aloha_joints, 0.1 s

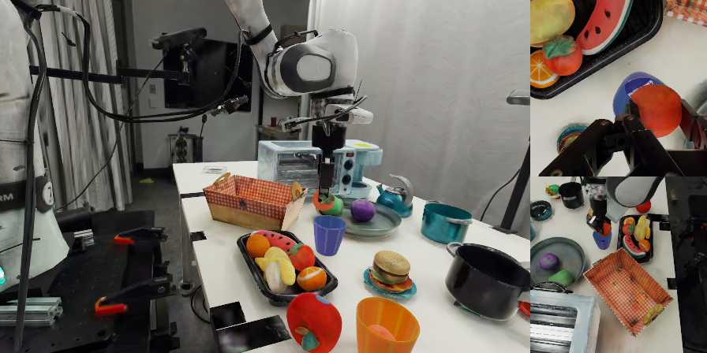R joints 20 23 -17 -122 9 145 28, 572 20 144, 0 -2 -100, 53 85 -2, 40. Camera 216 -486 349, 36 89 -27, 93 -36 5
[0.342, 0.398, -0.301, -2.135, 0.159, 2.523, 0.493, 0.46]

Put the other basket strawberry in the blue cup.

[0.322, 0.421, -0.293, -2.105, 0.174, 2.515, 0.470, 0.00]
